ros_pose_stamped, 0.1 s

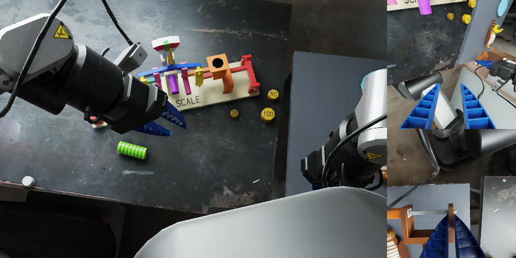R 180 -266 74, -21 8 -97, 36 93 0, 8. L 332 -4 186, -33 -60 -73, -2 -77 64, 35. Camera 126 7 869, 28 -7 -96, -23 -97 0
right_pose: {position: {x: 0.1801, y: -0.2661, z: 0.0743}, orientation: {x: -0.182, y: -0.977, z: -0.022, w: 0.110}}
right_gripper: {position: 0.0076}
left_pose: {position: {x: 0.3323, y: -0.0040, z: 0.1858}, orientation: {x: 0.928, y: -0.064, z: -0.153, w: 0.335}}
left_gripper: {position: 0.0354}

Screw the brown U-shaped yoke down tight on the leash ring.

right_pose: {position: {x: 0.1800, y: -0.2661, z: 0.0741}, orientation: {x: -0.181, y: -0.977, z: -0.023, w: 0.109}}
right_gripper: {position: 0.0000}
left_pose: {position: {x: 0.3296, y: -0.0067, z: 0.1824}, orientation: {x: 0.941, y: -0.053, z: -0.175, w: 0.284}}
left_gripper: {position: 0.0362}
